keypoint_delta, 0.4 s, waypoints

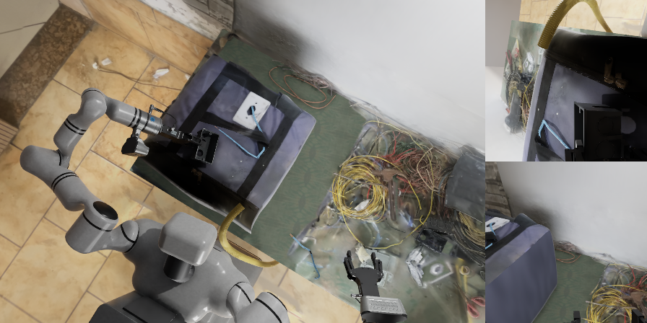R 320 1041 -37, 5 57 82, 100 1 -7, 62. L -149 1108 304, 75 64 -17, -63 77 14, 48. Camera 1520, -1 98 22, 100 1 0

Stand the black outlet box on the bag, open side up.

L479505504491511502508492499
